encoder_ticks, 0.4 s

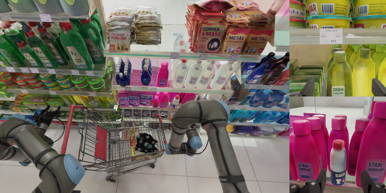R joints -84 -174 -106 83 91 0, 649 -368 -456, 96 10 -27, 10 -99 0, 55. L joints -30 -185 -71 69 28 5, 645 695 -463, 100 -4 -3, -4 -100 1, 87. Camera 73 -89 511, 59 3 -81, 5 -100 0
1096,69,840,2991,3078,2049,55,1709,-56,1245,2835,2370,2106,87

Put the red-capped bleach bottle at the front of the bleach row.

1118,51,852,2998,3056,2056,55,1709,-56,1245,2835,2370,2106,87
